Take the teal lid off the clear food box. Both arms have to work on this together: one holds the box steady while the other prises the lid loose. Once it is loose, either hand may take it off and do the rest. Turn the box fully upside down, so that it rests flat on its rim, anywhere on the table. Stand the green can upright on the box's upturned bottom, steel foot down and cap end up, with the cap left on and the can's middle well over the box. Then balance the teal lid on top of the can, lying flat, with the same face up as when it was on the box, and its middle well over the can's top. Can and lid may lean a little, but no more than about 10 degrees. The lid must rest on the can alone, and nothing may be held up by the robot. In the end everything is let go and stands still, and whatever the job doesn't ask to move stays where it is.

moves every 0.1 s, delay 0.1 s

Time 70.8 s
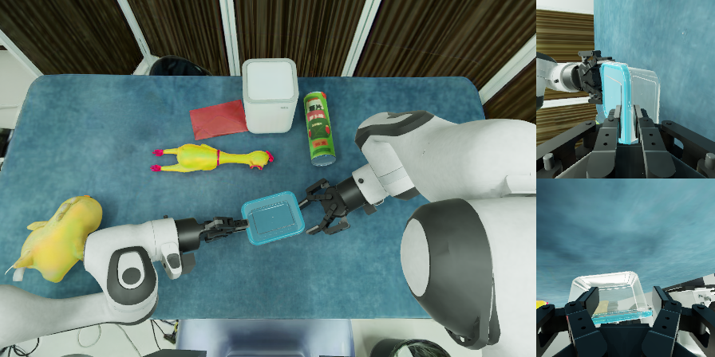C568 R523700304420550467532489406060e558569261 L486694300590535526467594491013e356624222

R496500498
R496500498
R497500498
R497499498
R497499498
R497498498492500499500
R497496498485500497500
R498496499484498497500
R498497500486499497500
R498496501486500497500
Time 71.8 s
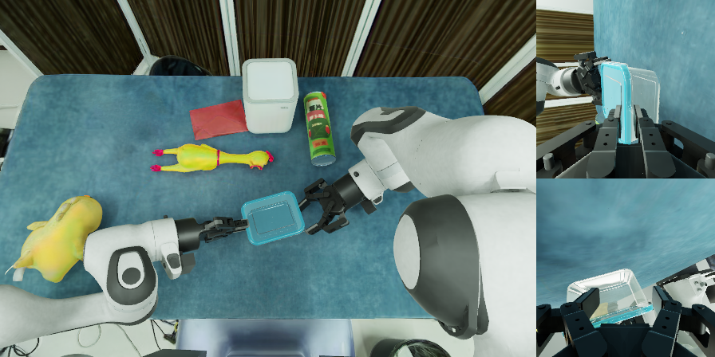C568 R523700303422547458531470410060e557571263 L486694300590535526466594491013e356623222

R498494502485500497500
R497493503483499497500
R497493503483499497500
R496493504482500497500
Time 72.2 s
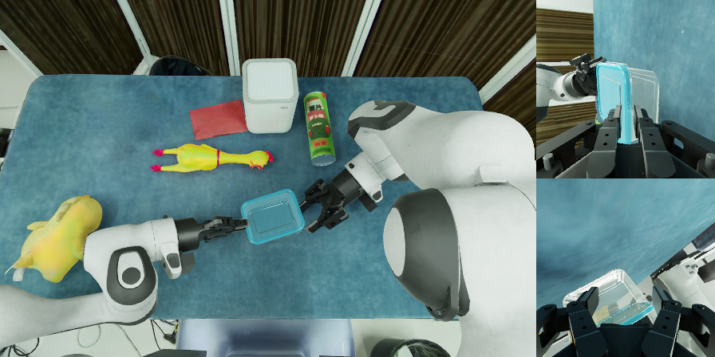C568 R523698303425542448528449419060e557576266 L486694300590535526466594491013e355623222

R496493504482500496500 L502500498
R496493505483500497500 L502500498
R496493505485500497500 L503500498
R496494505489501499500 L503500497
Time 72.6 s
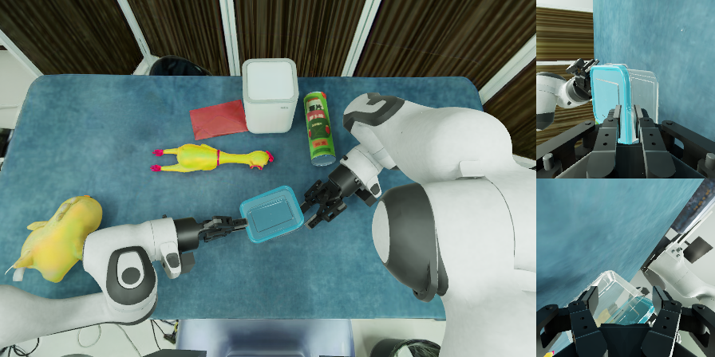C568 R523697304428533438524429434060e556582270 L486694300590535527466594490014e355623221

R496496505493500499500 L504500497
R495496503496501500500 L504500497500501499520
R494496503 L504500497500501499520
R494499504506501503500 L504500497500501499520
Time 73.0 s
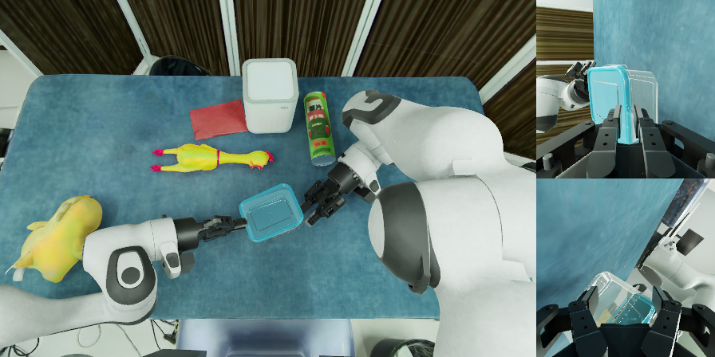C568 R523696304429529436522423440060e557585272 L485694300590535527466594490014e355623221

R496503504515500504500 L502499499500501499513
R498505504518501504500 L500498501
R499504502517501505500
R499505503517500505500 L500498500
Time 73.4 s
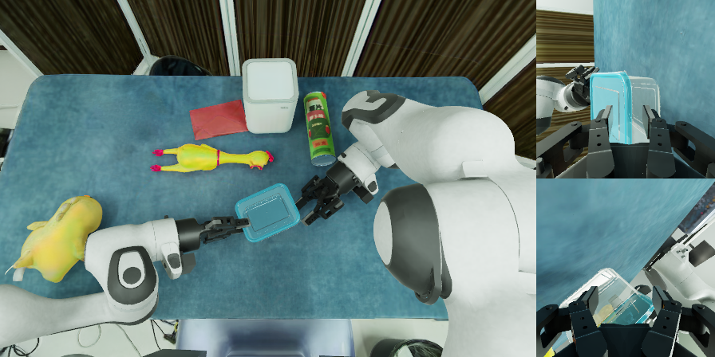C568 R521696306427536442526436428060e556581270 L486694300590535526467594491034e356624222

R499506503518500505500
R505501504517500505470
R511497504515498506470
R511493509514497506473 L496499499500497500500
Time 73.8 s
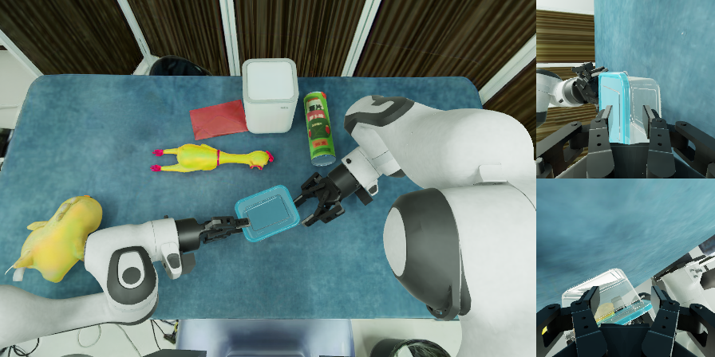C568 R521698308424544452532462414052e557575266 L486694300590534526467594491034e355624221

R505492512514497505482 L493498498500494500500
R498490513514497504493 L491498496500492500500
R496489514515497504500 L491498495500493500500
R498489515515498505500 L491499496500493501500
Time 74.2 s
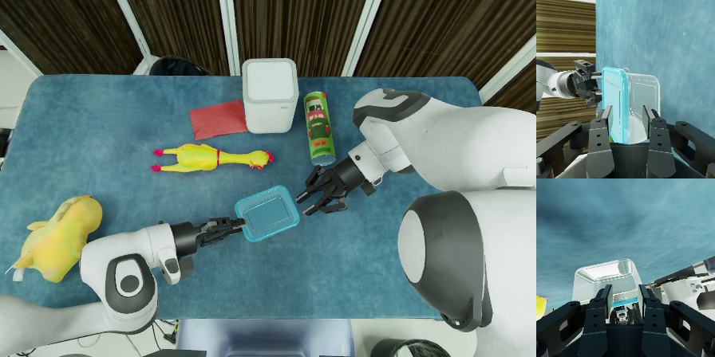C568 R523694312423548458539484410030e559572263 L484693299588534533469594488034e355624218

R498489515514498506500 L491499496500493501500
R494491505508499503500 L495500497500496501500
R490494498 L499501498
R491497496 L499502500
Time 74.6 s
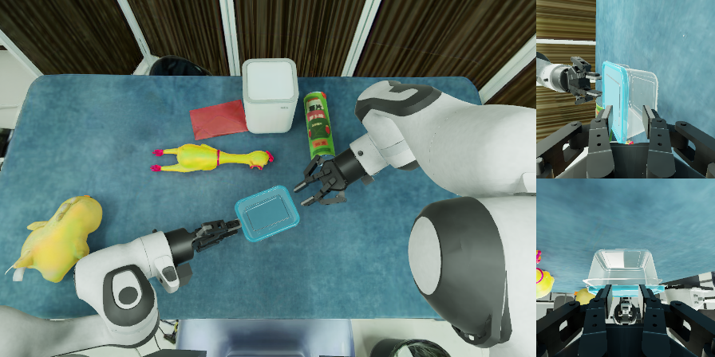C568 R521690316422550463543500410030e559569261 L481692298585534540469594485034e354624215

R493500498
R496502499
R495501498
R494501499
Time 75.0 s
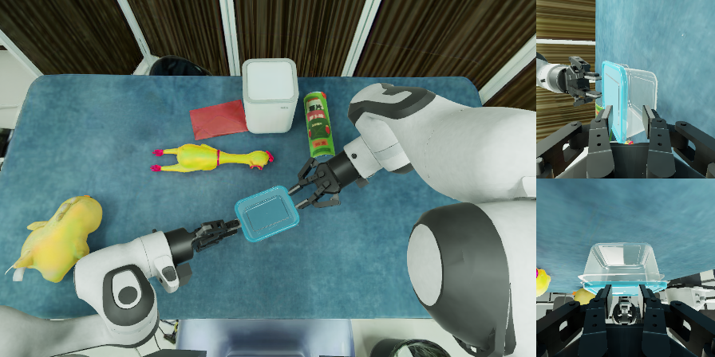C568 R518690315422550463542500409030e558567259 L481692298585534540469594485034e354624215

R495500499
R495501499
R496501499
R495501499
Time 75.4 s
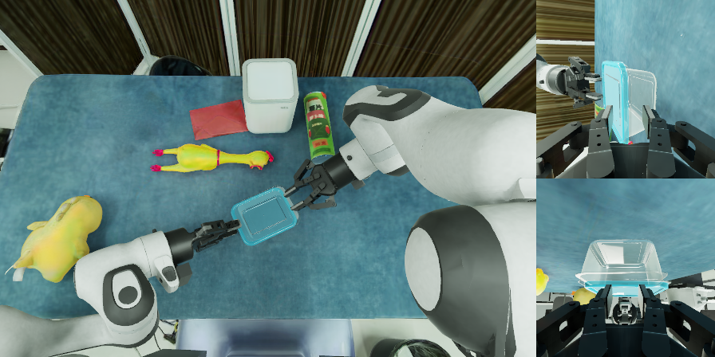C568 R515690313422550463543500410030e557567259 L481692298585534539469594485034e354624215

R498500500
hold
hold
hold
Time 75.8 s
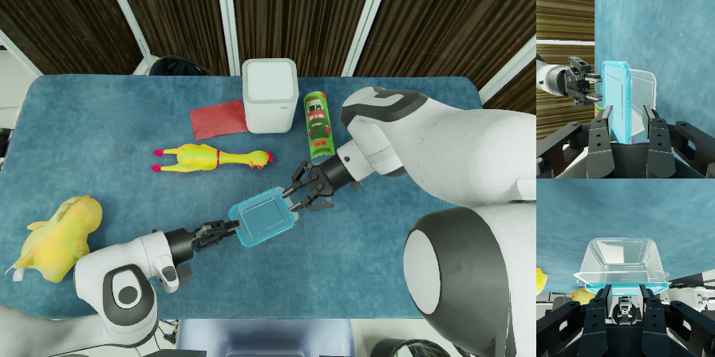C568 R514690313422550463543500410030e557567259 L481692298585534539469594485034e354624215

hold
hold
hold
hold
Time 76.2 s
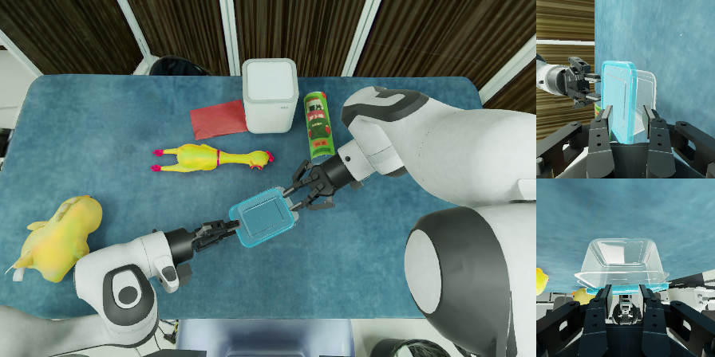C568 R514690313422550464542500409030e557567259 L481692298585534539469594485034e354624215

hold
L500500500500500500466
L500499500500500500466
L500499500500500500469
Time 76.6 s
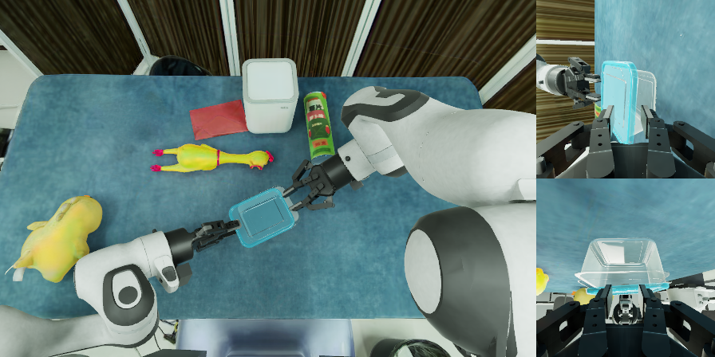C568 R514690313422550464542500409030e557567259 L481692298585534539469594485027e354624215

L500498500500500500478
R503497496499499501500 L498483500503500493486
R505493492499498502500 L495470500506500486488
R505494492 L494474500506500488489
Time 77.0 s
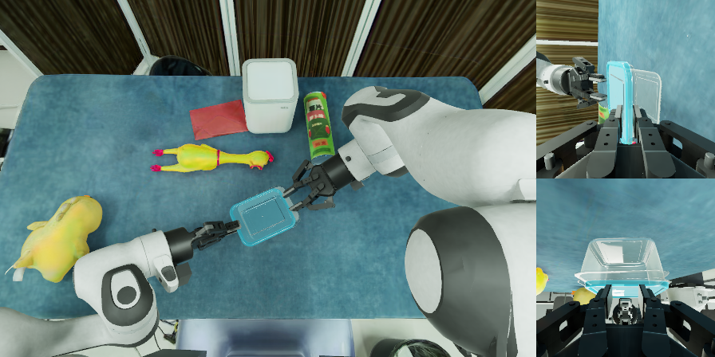C568 R514690313422550463542500409030e557567259 L481691298586533539470594486011e354625214

R505495493 L487478499504501492491
R504494492500498500500 L488477501503505495491
R505494492 L488473505503505494491e506510468
R504494493500498501500 L480477505501504495491e507509465
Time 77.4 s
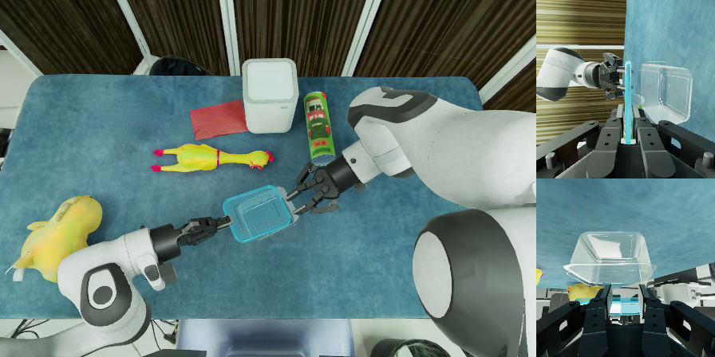C568 R516687310421548461544500410030e558565257 L477678299591516538485599494009e355632193

R502496491 L479476504501505496491
R501496490499498501500 L477471506501507497491
R501497494 L485482504501505498491
R499498494 L486483504501504498491e500491497
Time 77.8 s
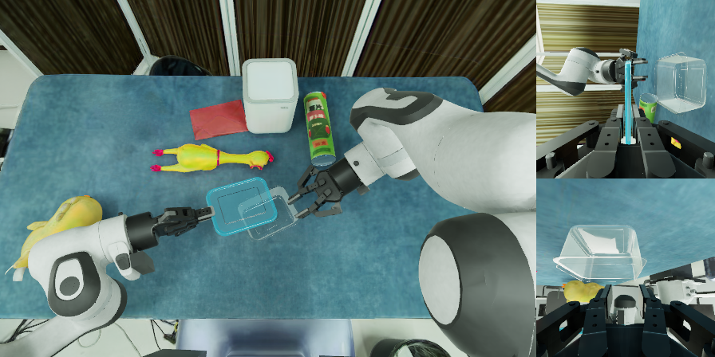C568 R517685307422547460546500411030e559564256 L468668300594511531489599496009e357633182

R497499491 L483478505501505497491e499488498
R494498488 L474471507501508498491
R496498493 L480483504500505499491
R494499494 L484483503500504498491
